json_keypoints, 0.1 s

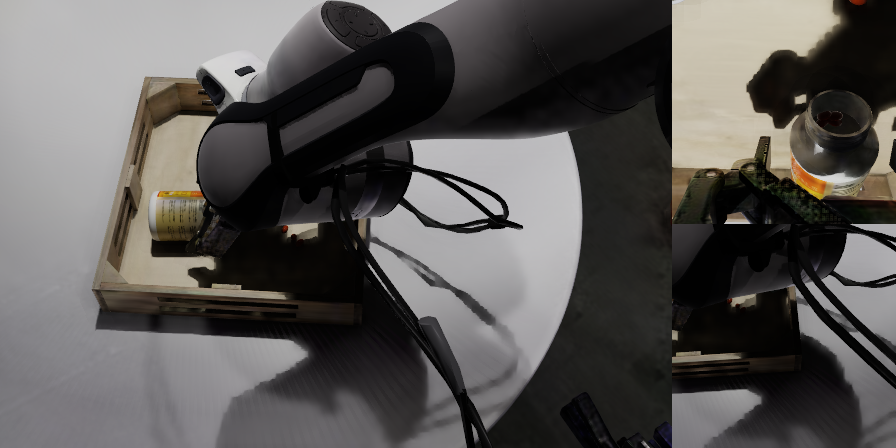R 684 127 28, 29 41 -86, -82 57 0, 87. Camera 160 278 806, 47 -30 -83, -54 -84 0
{"arm": {"points": [649.8, 77.5, 131.3, 728.3, 96.5, 27.7, 640.5, 157.3, 27.4]}}

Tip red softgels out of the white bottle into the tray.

{"arm": {"points": [649.8, 77.7, 131.0, 728.1, 96.4, 27.0, 639.7, 157.6, 27.0]}}
